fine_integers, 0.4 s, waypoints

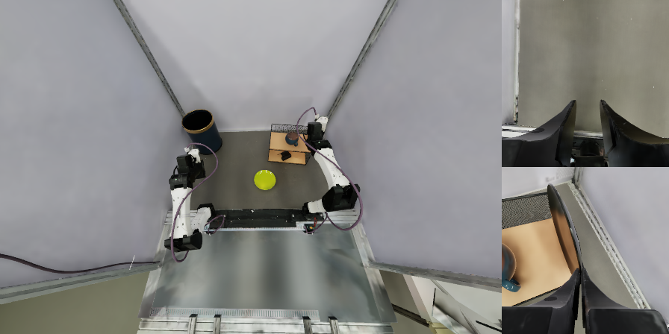R 396 -361 290, 73 -52 -44, -49 -85 20, 3. L 209 330 247, 70 7 -71, 9 -100 -1, 32. Camera -171 8 962, 49 4 -87, 0 -100 -4
39558,-36135,28994,23032,-4580,13386,329,20856,33009,24681,-28684,-1198,-11762,3209

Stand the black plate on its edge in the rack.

39678,-36018,28021,23257,-4404,13365,0,20855,33008,24681,-28691,-1193,-11759,3116
